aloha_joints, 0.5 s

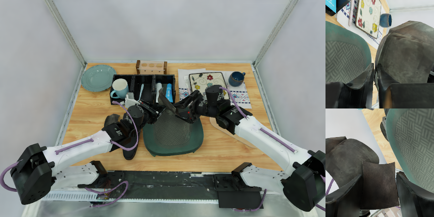R joints 32 70 50 -14 -20 86, 256 -33 221, 47 70 -53, -42 -36 -84, 45. L joints -48 66 34 14 -20 -83, 276 33 207, 84 -44 -31, 16 -35 92, 6. Camera -112 13 856, 51 2 -86, 2 -100 -1
[-0.841, 1.160, 0.600, 0.243, -0.348, -1.443, 0.07, 0.566, 1.214, 0.865, -0.236, -0.344, 1.499, 0.54]

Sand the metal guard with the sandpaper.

[-1.040, 1.158, 0.617, 0.237, -0.509, -1.474, 0.00, 0.574, 1.343, 1.043, -0.264, -0.358, 1.502, 0.00]
